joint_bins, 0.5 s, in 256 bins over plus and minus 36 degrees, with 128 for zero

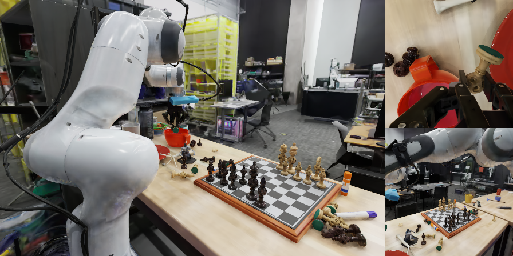R joints 30 29 13 -87 -6 117 -36, 532 454 121, 0 1 -100, -98 18 0, 26. Camera -99 -388 398, 64 72 -25, 75 -66 0

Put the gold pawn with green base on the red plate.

145 126 131 124 127 131 153 0
